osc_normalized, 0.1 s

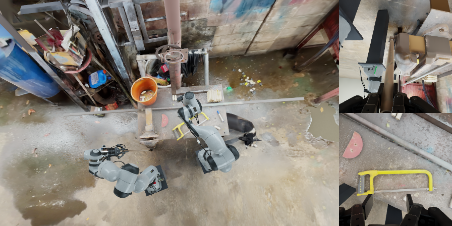R 428 -245 360, 1 -1 -100, 18 -98 1, 60. L 289 402 272, -15 -83 -54, 99 -13 -7, 19. Camera 4 -6 1889, 29 -5 -96, -34 -94 -6

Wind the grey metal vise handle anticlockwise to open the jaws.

[0.000, 0.000, 0.000, 0.000, 0.000, 0.000, -0.34, 0.014, 0.056, -0.066, -0.071, 0.026, 0.004, 0.99]
